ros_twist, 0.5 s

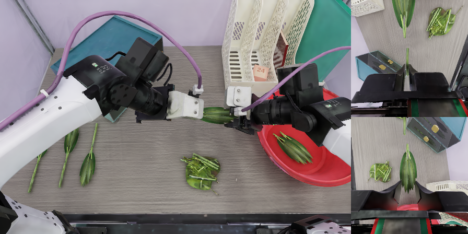R 291 -128 194, 29 78 -56, 94 -11 33, 40. L 294 57 213, 26 -44 -86, -94 8 -33, 7. Camera -7 4 707, 50 2 -86, 1 -100 -2

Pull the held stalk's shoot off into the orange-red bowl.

right_twist: {linear: {x: 0.000, y: -0.001, z: 0.000}, angular: {x: 0.00, y: 0.00, z: 0.00}}
right_gripper: {position: 0.035}
left_twist: {linear: {x: 0.000, y: 0.000, z: 0.000}, angular: {x: 0.00, y: 0.00, z: 0.00}}
left_gripper: {position: 0.002}
